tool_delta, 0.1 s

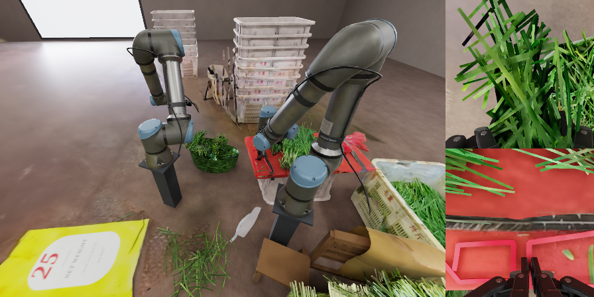R 213 728 763, 1 100 0, 7 0 -100, 7. L -318 794 1234, 1 100 0, 92 -1 -40, 67. Camera 745, 0 65 76, 100 0 0

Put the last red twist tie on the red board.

R500500500500500500495 L500500500500500500462
